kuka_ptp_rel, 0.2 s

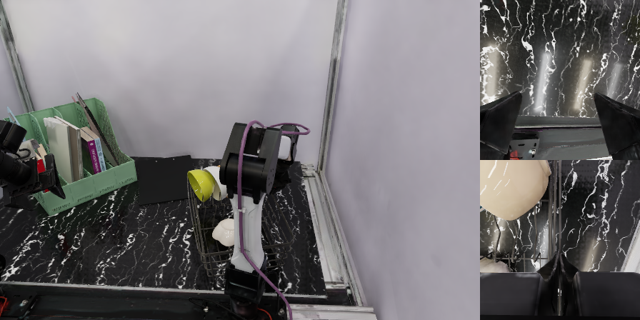R joints -18 90 61 -26 -21 -26, 373 -376 120, 63 17 -75, 26 -97 0, 3. L joints -14 50 50 -53 -1 -31, 210 240 182, 60 -13 -79, 20 -93 30, 92. Camera -547 -319 732, 87 4 -48, 4 -100 0

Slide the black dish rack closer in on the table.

R: PTP_REL {A1 4.43, A2 -2.38, A3 -2.57, A4 1.27, A5 2.86, A6 3.72}
R: GRIP(0.0)
